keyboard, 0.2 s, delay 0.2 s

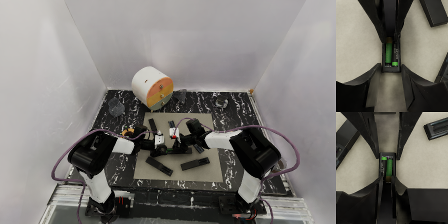R 10 778 355, -85 53 -2, -2 1 100, 15. L -39 796 351, 91 41 2, 2 1 -100, 34. Camera 817, -2 78 62, 100 3 0

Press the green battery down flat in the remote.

R> s1 x10 L> x16
